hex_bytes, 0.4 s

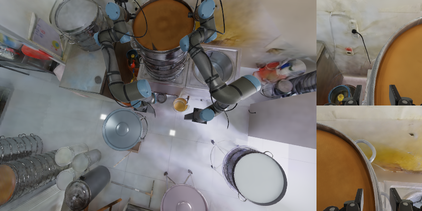R 221 692 777, 7 71 70, 100 0 -9, 41. L -290 693 823, 6 71 70, 100 0 -9, 41. Camera 1308, -9 99 14, 100 10 0

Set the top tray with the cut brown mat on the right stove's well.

7C37F682B8008008008AD7C67FF8268007F980189E
